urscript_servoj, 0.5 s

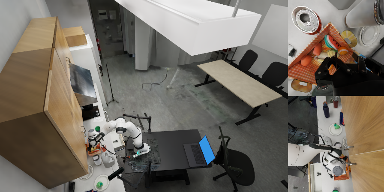R joints 2 21 -2 -116 24 145 8, 638 26 120, 15 23 -96, 44 85 27, 65. Camera -3 1060 2001, -6 -74 -67, -100 8 0
servoj([0.0271, 0.3676, -0.0426, -2.0281, 0.4254, 2.5251, 0.1477])
rq_move(68)

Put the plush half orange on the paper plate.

servoj([0.0498, 0.5104, -0.0567, -1.9053, 0.3887, 2.4822, 0.1958])
rq_move(71)
